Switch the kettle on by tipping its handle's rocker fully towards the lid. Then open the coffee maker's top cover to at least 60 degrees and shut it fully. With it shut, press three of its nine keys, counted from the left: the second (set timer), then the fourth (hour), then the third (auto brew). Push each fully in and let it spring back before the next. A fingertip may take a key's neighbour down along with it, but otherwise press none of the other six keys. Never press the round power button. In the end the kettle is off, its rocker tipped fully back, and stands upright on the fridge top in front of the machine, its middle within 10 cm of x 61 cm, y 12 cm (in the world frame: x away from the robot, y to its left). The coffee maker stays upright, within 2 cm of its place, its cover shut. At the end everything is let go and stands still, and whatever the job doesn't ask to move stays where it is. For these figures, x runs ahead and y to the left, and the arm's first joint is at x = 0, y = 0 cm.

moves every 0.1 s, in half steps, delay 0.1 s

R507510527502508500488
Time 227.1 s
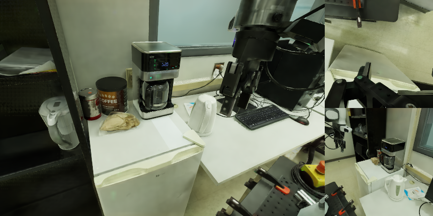C533 R542549321495597477427480435088e643466268

R514520555506516497488
R523528580508522497490
R529536595510526497487
R531538597511528495487
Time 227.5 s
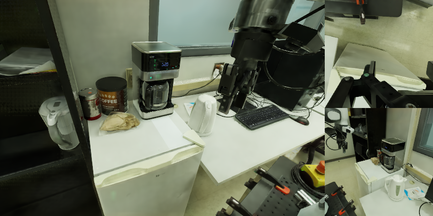C533 R543551328494598479423482439074e641465269

R531540595511528495491
R528538593511528495488
R528538593511528495488
R528538593511530495488
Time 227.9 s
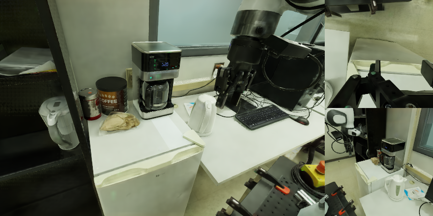C533 R547556342493599485416486448057e637464271

R529538595511530495486
R531538595511530495487
R530536593511528495491
R530536593510528495488
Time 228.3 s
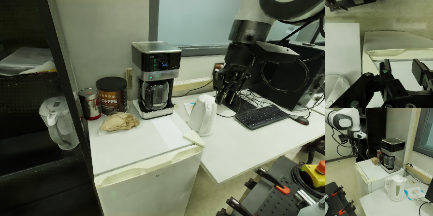C533 R551561355493599491409489459038e632462274

R529536595510528495488
R527534596510528495488
R525532598511528495484
R523532600511528495487
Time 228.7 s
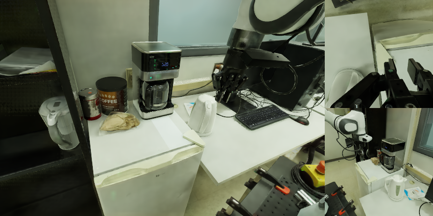C533 R555566368493600497405492471026e627461279

R523530600510528495487
R523532600510528495481
R523532602510530495488
R523532602510530495491
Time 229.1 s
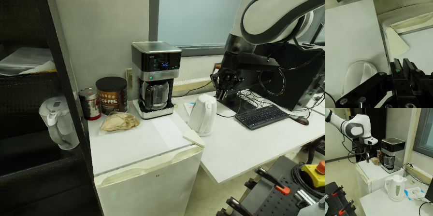C533 R559571382495600503402495483005e622460287

R523532602510528495500
R523532602508524495500
R523532602508524495500
R523534604508522497500
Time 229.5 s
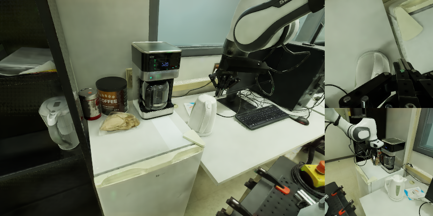C533 R563576395497600508400497495000e618460296

R523534604508522497500
R523534598508522497500
R516526577506518495500
R513522565504514496500
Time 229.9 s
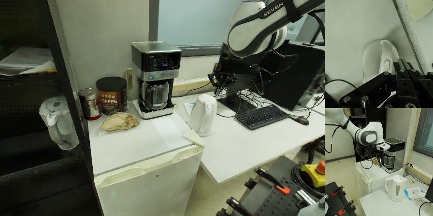C533 R567580408499599511400498505000e615462306

R510516557504512498500
R510512553506512497500
R511512549506512497500
R511510541504510498500
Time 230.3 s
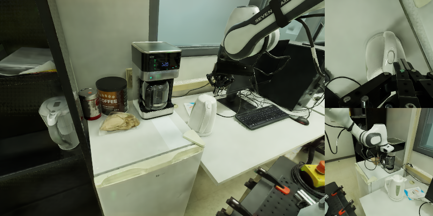C533 R568583416500599513400499510000e613463312

R510510535504508498500
R510508533504508498500
R509508531504508498500
R509506529504508498500
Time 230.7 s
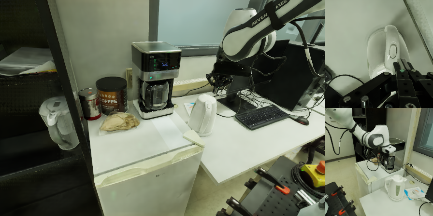C533 R569584420501599514401499513000e612464315

R509506527504506498500
R508504521502506498500
R506504517
R506502513
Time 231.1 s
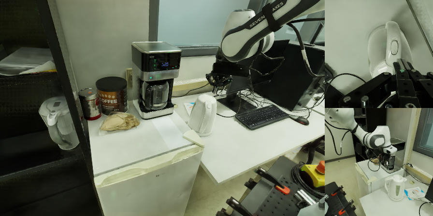C533 R569585422502599515401499515000e612465317

R505500510
R507500507
R507500507
R507500505
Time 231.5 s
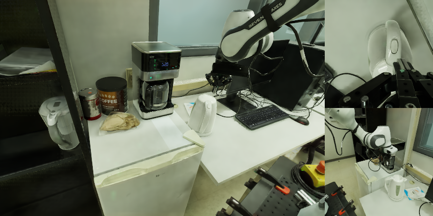C533 R569585423502599515401500515000e611465318

R504500504
hold
hold
hold
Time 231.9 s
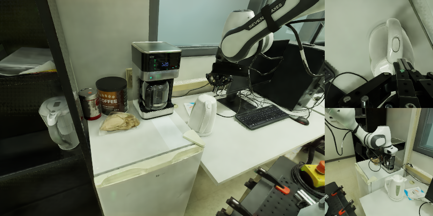C533 R570585424503599515401500516000e611465318

hold
R499528506
R498556514
R496578523500498500500
R495586527
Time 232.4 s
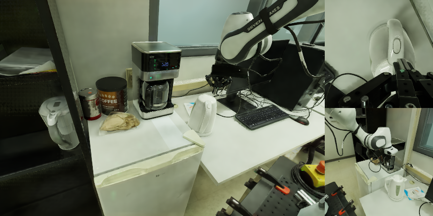C533 R570589424503599515401501516000e611466320

R495574525
R494560523
R494546519
R496530515
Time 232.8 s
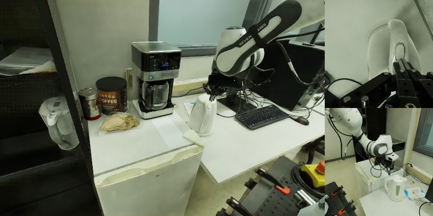C533 R570600426503599514401501516000e608470328

R495522511
R497520508
R497512506
R497512506
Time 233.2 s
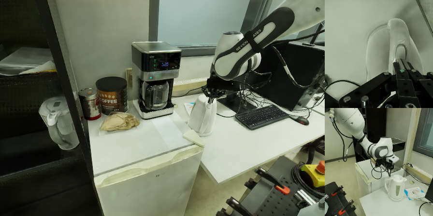C533 R570604427503599514401501516000e607472331

R497512506
R497514506
R497516506
R496516504
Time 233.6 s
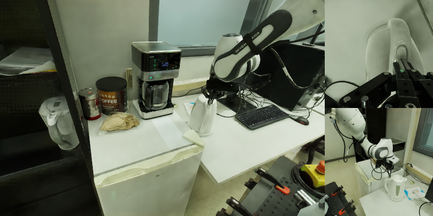C533 R570606428503599514401501516000e607473332

R498518504
R498516502
R498514500
R498514500
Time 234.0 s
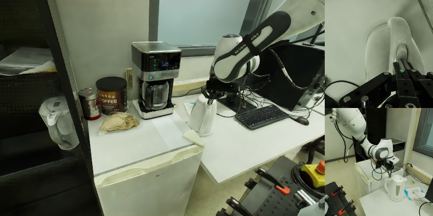C533 R570606429503599515401501516000e607473332

R498514500
R498514500
R498514500
R498514500
R498514500
R495470492
R494428487
R486392479502496502500
R479362470502494502500
R468368461506480503500
R461386458513468505500
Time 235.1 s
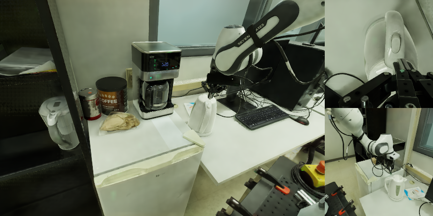C533 R568595430503598518401500515000e608470327

R457410452515458504500
R454430451515452504500
R451436455519450506500
R449438457519448506500
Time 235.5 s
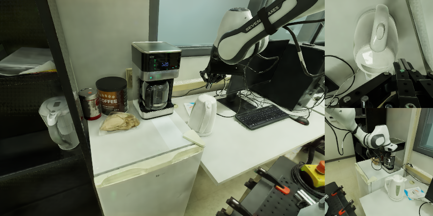C533 R561582428498597526400498497000e610465318

R449438457521448506500
R447436460521448506500
R447436461521450506500
R445438462521450506500
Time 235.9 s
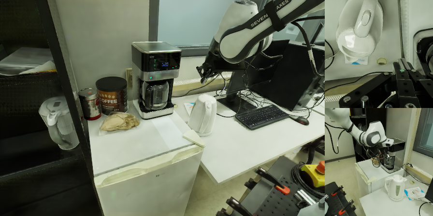C533 R552574426488593534404498473000e612463313

R444438466525454509500
R440440466527456511500
R436442469532466517500
R432442471536474520500
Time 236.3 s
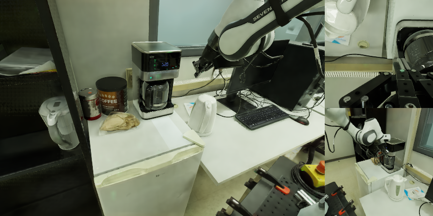C533 R542566425476588542412498453000e612462309

R429444474539478524500
R427446474541482526500
R431450477539484524500
R440460482534486520500
